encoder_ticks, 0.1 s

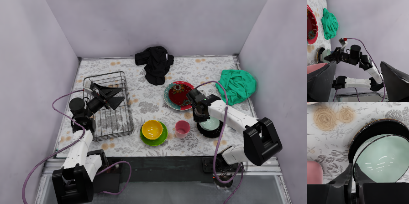R joints 30 80 50 -47 15 27, 225 -206 75, 33 -12 -94, 2 -99 13, 4. L joints 9 51 24 30 55 -90, 267 187 284, 71 -71 4, -6 -1 100, 78. Camera -181 17 960, 51 2 -86, 0 -100 -3
2394,2958,2622,1514,2217,2351,4,2151,2629,2325,2394,2671,1023,78

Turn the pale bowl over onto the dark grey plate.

2395,2972,2610,1495,2264,2354,0,2158,2635,2309,2372,2665,1026,78
